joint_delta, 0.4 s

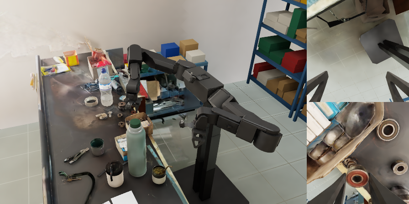R joints -105 43 110 -114 -101 -17 70, 505 -156 66, 5 9 -99, 77 -64 -2, 37. L joints 144 -84 -130 145 103 28 -87, 333 295 126, 11 -7 -99, -52 -85 0, 99. Torso joints 13. Base. Camera 1031 1238 1156, -36 -74 -56, -90 43 0

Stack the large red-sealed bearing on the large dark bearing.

R512469500626536744512488 B500500500
